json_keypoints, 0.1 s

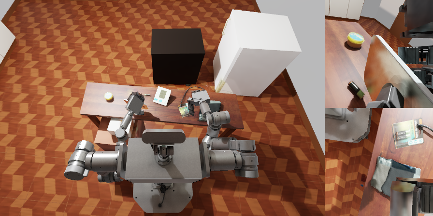R 396 -231 219, -25 0 -97, -85 47 22, 122, tips -60 -29 152, -101 -167 147, -78 -189 143, -6 -90 64. L 484 212 139, 38 42 -83, 92 -7 39, 12, tips -57 95 114, -57 116 114, -28 125 115, -11 105 33. Camera -151 7 1247, 46 -1 -89, -1 -100 0
{"right": {"points": [425.6, -231.0, 335.2, 456.3, -264.6, 203.3, 334.7, -197.8, 234.7], "thumb": [-59.7, -28.8, 151.8], "index": [-101.1, -167.1, 146.5], "middle": [-77.5, -188.7, 142.5], "ring": [-5.6, -90.0, 64.1]}, "left": {"points": [438.3, 162.3, 238.0, 498.6, 211.1, 145.1, 469.6, 213.5, 132.8], "thumb": [-57.0, 95.4, 114.4], "index": [-57.3, 116.5, 114.3], "middle": [-28.4, 125.2, 115.0], "ring": [-11.1, 105.0, 32.6]}}

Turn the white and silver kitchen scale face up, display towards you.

{"right": {"points": [425.6, -230.9, 335.1, 457.1, -264.9, 203.1, 334.0, -197.3, 234.9], "thumb": [-59.8, -29.5, 151.7], "index": [-100.8, -166.7, 146.6], "middle": [-77.3, -188.3, 142.6], "ring": [-5.5, -90.2, 64.7]}, "left": {"points": [440.3, 170.9, 237.4, 502.8, 215.8, 144.1, 475.3, 222.7, 133.9], "index": [-57.2, 116.3, 114.1], "middle": [-28.3, 124.9, 114.8], "ring": [-11.2, 105.0, 32.3]}}
